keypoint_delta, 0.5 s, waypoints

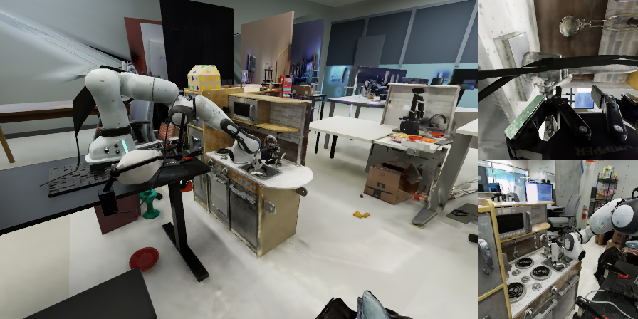R 264 498 1312, 90 12 42, 10 -99 6, 55. Camera 590, 0 38 93, 100 0 0

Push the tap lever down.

R511478504500494499499503499
